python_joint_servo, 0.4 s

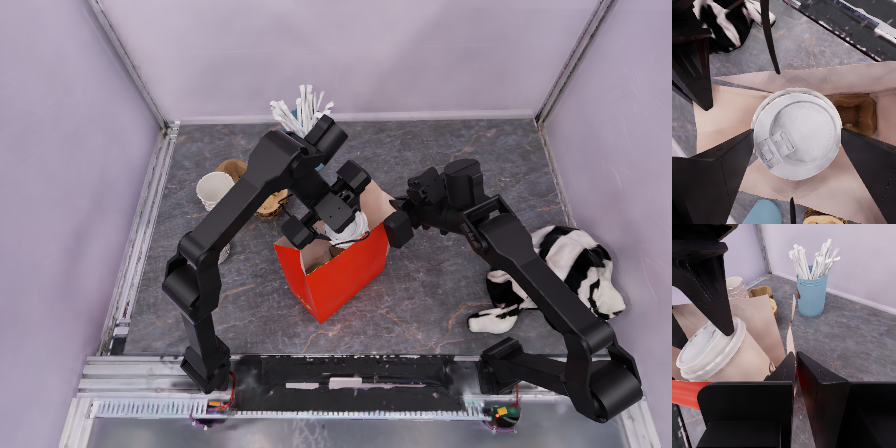R joints 27 68 61 -26 -20 -3, 297 -88 255, 54 66 -52, 70 -70 -15, 1. L joints -40 105 117 -87 19 99, 252 19 257, -2 -41 -91, -63 71 -31, 76. Camera -150 0 971, 49 4 -87, 1 -100 -4
right.servo_j([0.478, 1.188, 1.056, -0.457, -0.341, -0.044])
right.gripper.move(0.001)
left.servo_j([-0.703, 1.834, 2.045, -1.513, 0.338, 1.722])
left.gripper.move(0.076)

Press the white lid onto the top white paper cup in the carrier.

right.gripper.move(0.000)
left.servo_j([-0.705, 1.853, 1.996, -1.482, 0.339, 1.720])
left.gripper.move(0.074)
